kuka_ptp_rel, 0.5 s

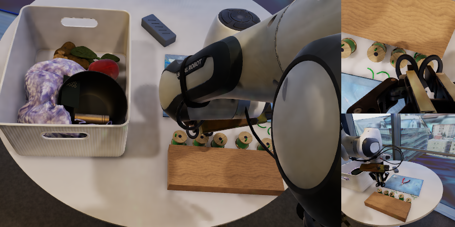R joints -14 1 19 -151 -3 153 -8, 435 41 123, 2 0 -100, -28 96 -1, 19. Camera -26 190 847, 56 -9 -83, 3 -99 13

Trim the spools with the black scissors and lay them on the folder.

PTP_REL {A1 0.56, A2 8.51, A3 -1.37, A4 12.16, A5 -3.90, A6 -4.55, A7 5.81}
GRIP(0.0)
